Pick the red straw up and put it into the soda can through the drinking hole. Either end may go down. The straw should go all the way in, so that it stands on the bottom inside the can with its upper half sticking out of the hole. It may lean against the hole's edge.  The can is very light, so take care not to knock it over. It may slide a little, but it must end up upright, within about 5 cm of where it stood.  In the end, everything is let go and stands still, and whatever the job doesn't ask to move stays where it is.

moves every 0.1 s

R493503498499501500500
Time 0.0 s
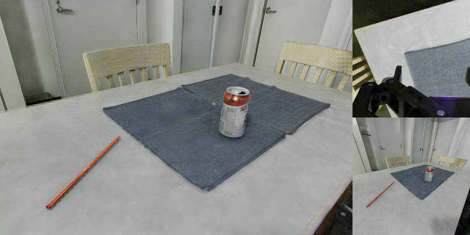C527 R622480394516598514411520460088e645411269

R486505497498502500500
R466513492494504501500
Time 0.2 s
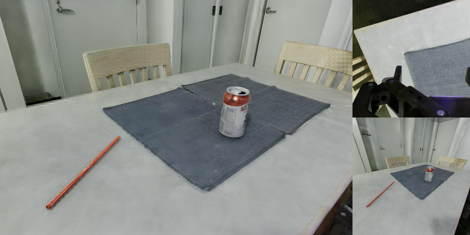C527 R620481394516598513410520461088e645411270

R448519488491506502500
R430527483488509501500
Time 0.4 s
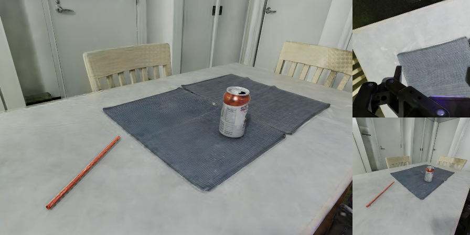C527 R612484392514598510409517462088e644410273

R419531480485510501500
R413531480483511500500
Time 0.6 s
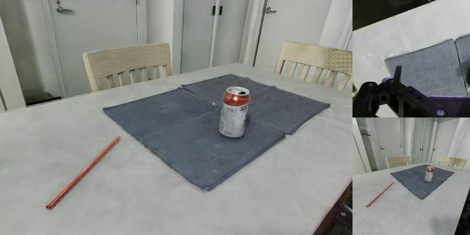C527 R600489388514599503407514465088e641407278

R411530481482512500500
R411530483482512500495
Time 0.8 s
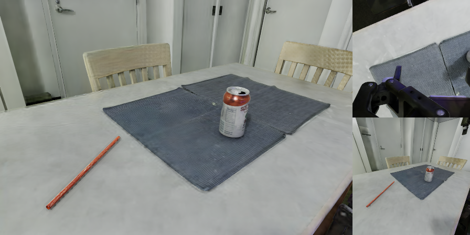C527 R587495385513599495405510469088e636405285

R411530484482513500495
R411531484482513500491
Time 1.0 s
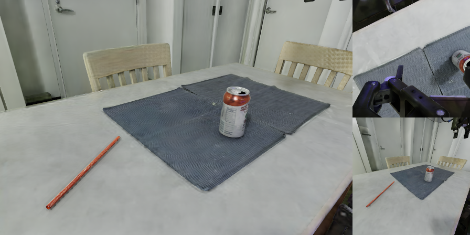C527 R573500382511599487404507474083e631403294

R411531483482512500495
R410531483482512500492
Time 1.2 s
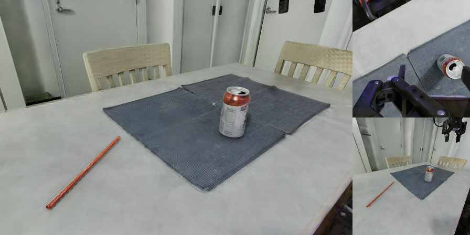C527 R560505379509597478402504479079e624403302

R410532483481512500500
R409533484481513500492
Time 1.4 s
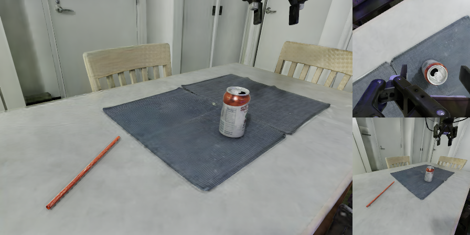C527 R547511375506595470401502484074e617404310

R409534484481513500500
R409536484481513500492
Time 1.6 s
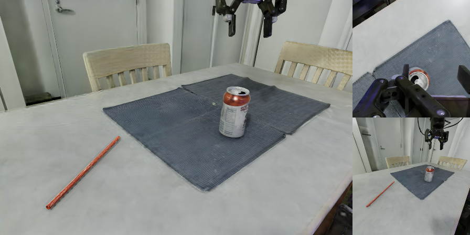C527 R535516372503592462400500490070e610407319

R409536484481512500500
R409538484481513500492
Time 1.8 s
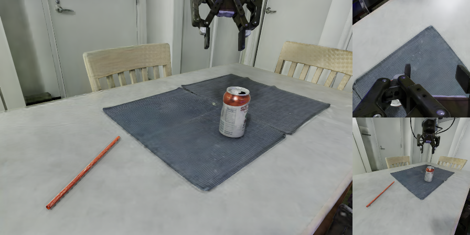C527 R522522369500589454400498496066e602411326

R408539484481513501500
R409541484480513501492
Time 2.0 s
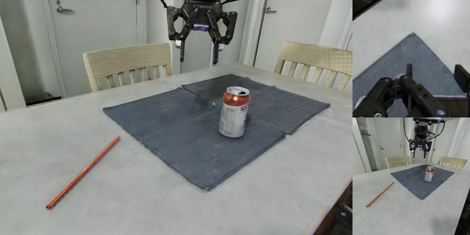C527 R512527366498585448400498501062e597415331

R409543485480514501495
R411546486479514501491
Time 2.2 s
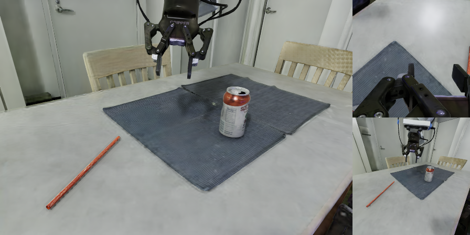C527 R500533363493580440400497507057e589422338

R412548486479515501495
R414553485479514501492
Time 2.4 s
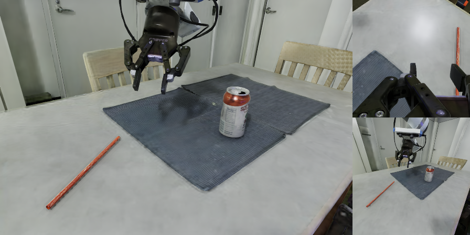C527 R486542358487572432401497516052e581434345

R416557485480514502500
R426558487484512501492
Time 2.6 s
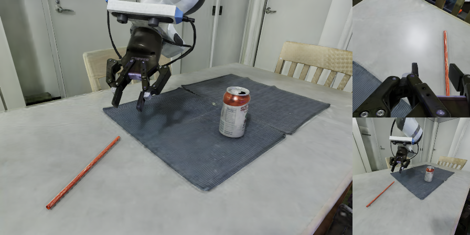C527 R475551355482565426403498522048e575445349

R435558489487510501500
R450551492491507501500
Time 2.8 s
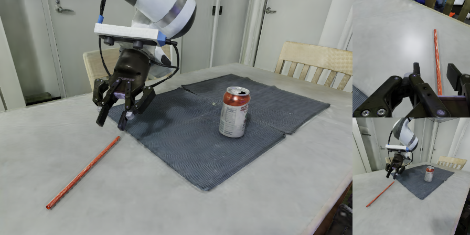C527 R467560352479560423403499526043e570456352

R460543494494506501500
R472530498497504500500
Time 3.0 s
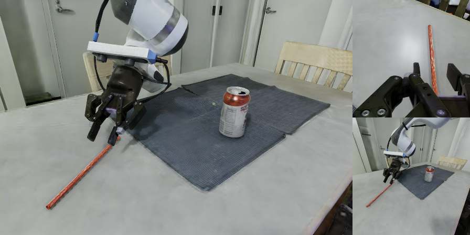C527 R464566351478558422404500527043e568463352

R479520501498503500500
R485508503
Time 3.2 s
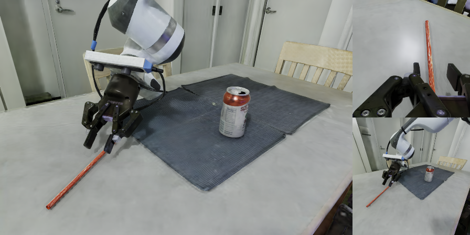C527 R462570350477558422404500528043e566468352

R488502503
R491499502
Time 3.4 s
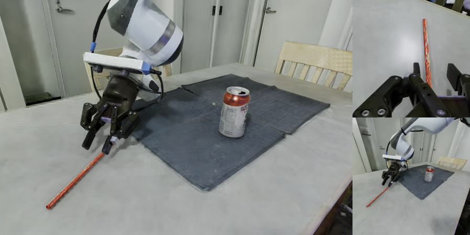C527 R460571351476557422404499529043e566470352

R493498501
R495498500
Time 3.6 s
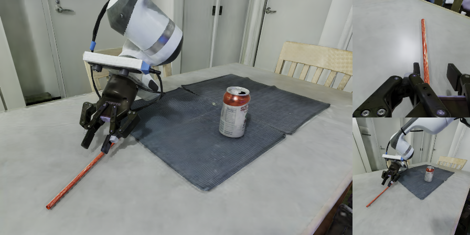C527 R460571351476558422404499529043e566470352

R495499500
R496499499
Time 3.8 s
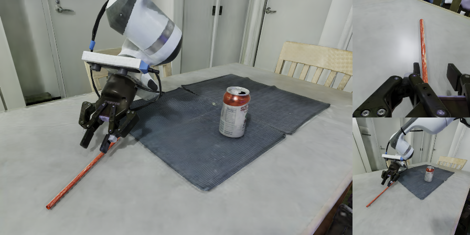C527 R459571351476558422404499529043e565470352

R498499499
hold
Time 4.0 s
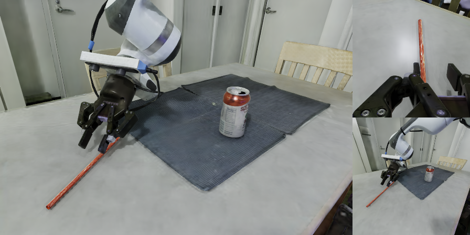C527 R458571351475558422405500530043e565471352

hold
R502499500
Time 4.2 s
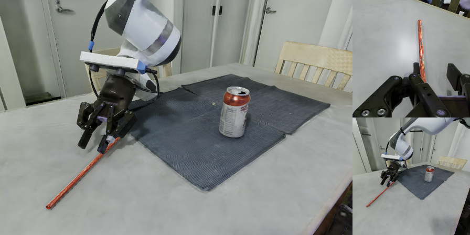C527 R458571351475557422405500530043e565471352

R502499500
R502499501
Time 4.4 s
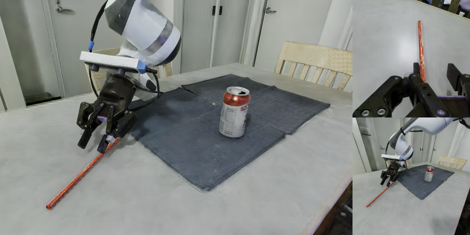C527 R458571351475557422405500530043e565471352

R502500501
hold
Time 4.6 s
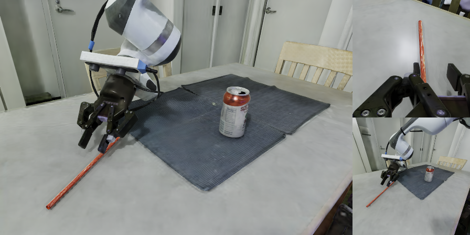C527 R459571351475557422405500530043e565471352

hold
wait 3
R501501497500500500494
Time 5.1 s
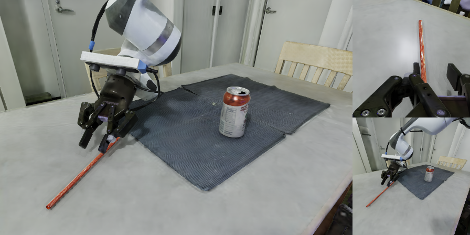C527 R459571351476557422405500530043e565471352

R502503495500500500494
R503505493500500500495
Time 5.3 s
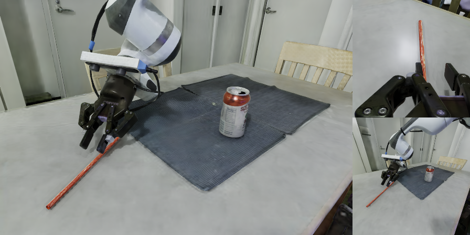C527 R459571351475557421405500530037e565471352

R504506493
R504508492501500500496
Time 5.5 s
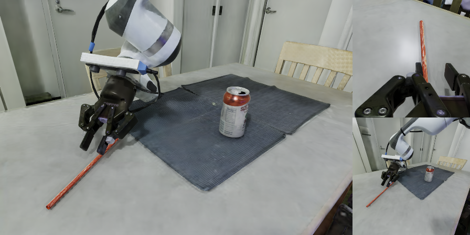C527 R459571350476556421405501530037e565471352

R504509492
R503509493
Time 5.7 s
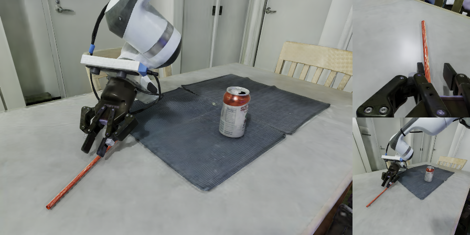C527 R460572349477556421404502530033e565471352

R502511494
R501512496
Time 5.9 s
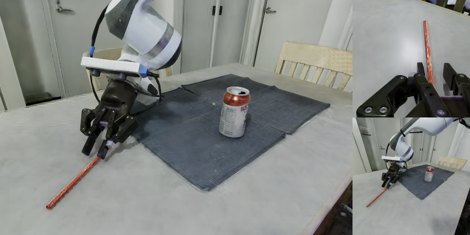C527 R460573348477556420404502529033e565471352

R500511498502500502500
R500511499502500502500
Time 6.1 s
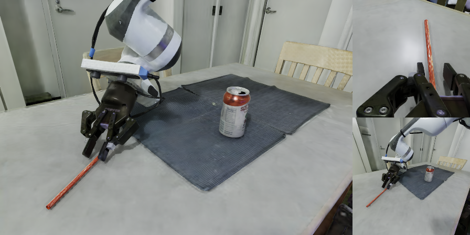C527 R460574348477556420404503529033e565472352

R499511500503500502500
R498511500503500502500
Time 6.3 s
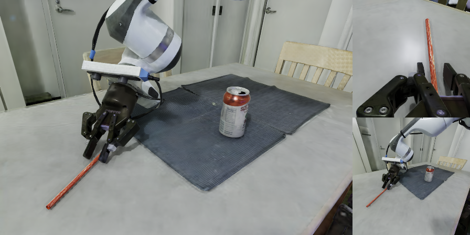C527 R461574348477556420404503529033e565472352

R498511501503501502500
R497512501503501502500
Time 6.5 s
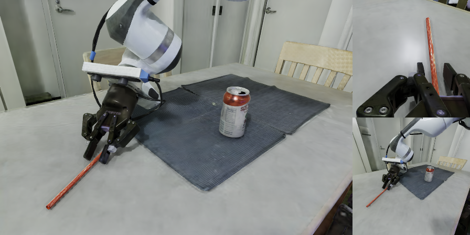C527 R461575348477556420404503529033e565472352

R497513501503501502500
R497513501503500502500
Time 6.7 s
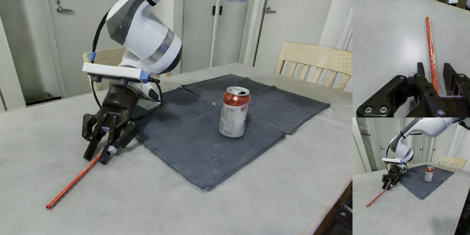C527 R461575348477556420404503529033e565473352

R497515501503500502500
R497518501503500502500
R500500500500500500500
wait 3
R499500500500500500489
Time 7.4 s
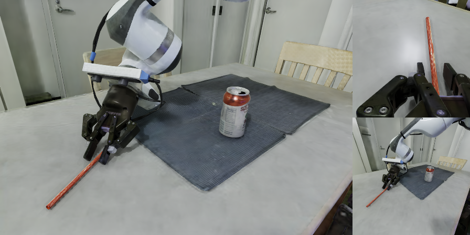C527 R461575348477556420404503529032e565473352

R498500501500500500489
R498500501500500500469
